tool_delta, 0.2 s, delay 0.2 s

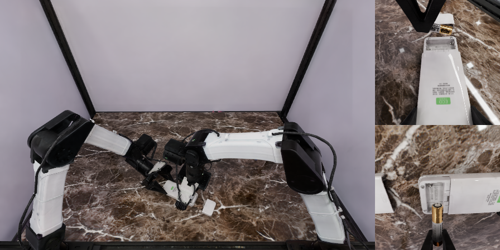R 20 619 377, -2 99 13, -89 -7 44, 9. L -80 659 404, 75 55 -37, -44 0 -90, 54. Camera 678, 0 65 76, 100 0 0

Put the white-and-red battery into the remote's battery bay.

R503493523507500499491 L500500500500500500488
